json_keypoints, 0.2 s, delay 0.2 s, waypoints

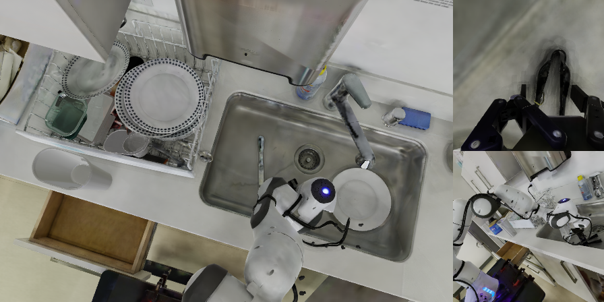R 600 -282 -127, -2 1 -100, 72 69 -1, 68. Camera 465 -50 1077, 20 6 -98, 28 -96 0
{"arm": {"points": [602.7, -283.4, -6.7, 568.1, -312.6, -126.3, 631.7, -251.3, -127.1]}}

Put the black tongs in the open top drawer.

{"arm": {"points": [604.9, -283.0, -11.0, 587.5, -299.4, -131.0, 622.8, -267.1, -131.0]}}
